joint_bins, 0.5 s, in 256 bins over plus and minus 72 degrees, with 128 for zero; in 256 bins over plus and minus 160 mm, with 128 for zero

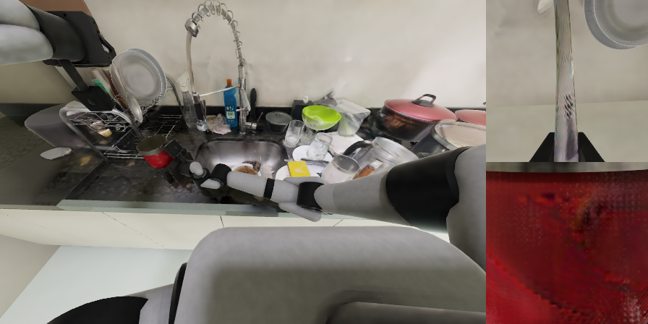R joints -24 -8 -69 -82 23 7 3, 426 354 79, 34 93 -11, 94 -35 0, 80. L joints -139 90 -112 -108 -70 -20 -14, 445 352 414, 96 8 -27, -8 100 0, 13. Torso joints 639. Base. Camera 64 58 461, 69 0 -72, -1 -100 0

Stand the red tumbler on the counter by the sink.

131 127 128 128 126 129 128 255 128 128 128 128 128 128 128 0 128 128 128 128
